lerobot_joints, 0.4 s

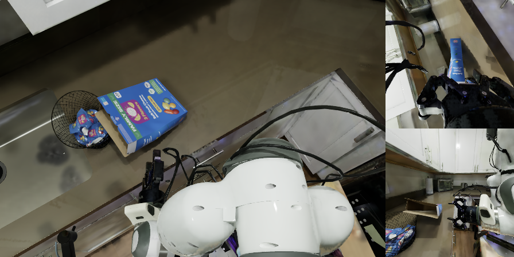R joints 26 7 49 -156 -90 96 94, 330 266 96, 95 -25 -20, -9 40 -91, 78. Camera 33 228 1068, 34 -10 -94, -28 -96 0
{"j1.pos": 25.7, "j2.pos": 7.2, "j3.pos": 48.5, "j4.pos": -156.3, "j5.pos": -89.8, "j6.pos": 96.0, "j7.pos": 93.8, "grip.pos": 89}

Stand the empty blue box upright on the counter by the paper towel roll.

{"j1.pos": 26.7, "j2.pos": 8.0, "j3.pos": 48.5, "j4.pos": -157.2, "j5.pos": -96.2, "j6.pos": 93.7, "j7.pos": 96.5, "grip.pos": 88}
